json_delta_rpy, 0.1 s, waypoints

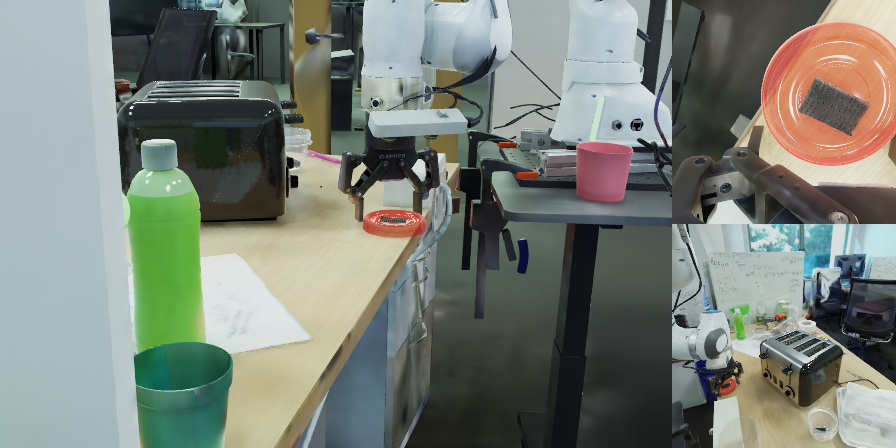R 362 284 6, 0 0 -100, 94 35 0, 89. Camera 355 1415 344, 7 -95 -29, -100 -8 0

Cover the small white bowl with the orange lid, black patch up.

{"arm": {"position": {"x": -0.9, "y": -1.7, "z": 0.7}, "rotation": {"roll": 0.0, "pitch": 0.0, "yaw": 0.7}, "grip": 0.99}}
